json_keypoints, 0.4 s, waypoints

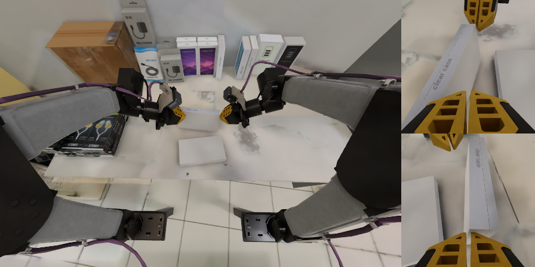R 355 -70 105, 3 85 -53, 99 -11 -13, 0. L 346 77 124, 14 -84 -52, -98 -19 5, 0. Camera 84 3 525, 43 2 -90, 1 -100 -2
{"right": {"points": [351.7, -172.2, 168.5, 345.0, -69.0, 106.8, 364.7, -71.2, 104.2]}, "left": {"points": [329.6, 178.1, 186.5, 336.3, 75.0, 124.7, 355.9, 78.8, 123.7]}}

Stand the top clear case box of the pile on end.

{"right": {"points": [356.5, -173.7, 165.6, 357.1, -72.1, 100.9, 377.0, -74.3, 100.8]}, "left": {"points": [336.1, 185.1, 169.8, 348.2, 84.6, 104.6, 367.8, 88.7, 105.0]}}
